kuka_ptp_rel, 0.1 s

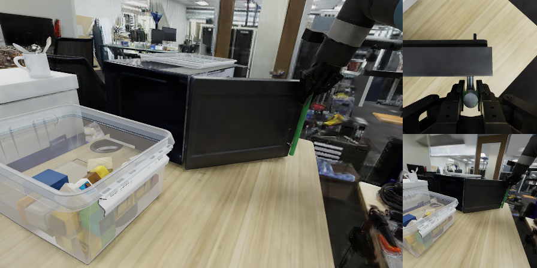R joints -234 -107 132 -132 -87 -10, 351 -237 211, 21 -20 -96, -69 -72 0, 14. Camera 378 414 332, 36 -84 -41, -90 -43 10

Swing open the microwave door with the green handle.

PTP_REL {A1 -0.23, A2 -0.16, A3 0.06, A4 0.20, A5 0.29, A6 0.01}
GRIP(0.0)
